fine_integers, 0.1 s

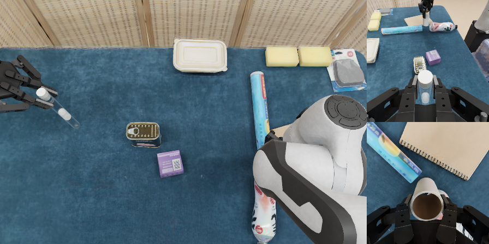R 467 -220 126, -1 0 -100, -59 -80 1, 43. L 477 356 308, 0 -76 -65, -100 0 0, 21. Camera 253 21 862, 36 4 -93, 15 -99 1
46732,-21983,12606,29782,-9813,-98,4307,47696,35613,30792,17066,-17106,7881,2085

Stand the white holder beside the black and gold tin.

46830,-21856,13099,29723,-10093,0,306,47715,35613,30811,17059,-17122,7889,19
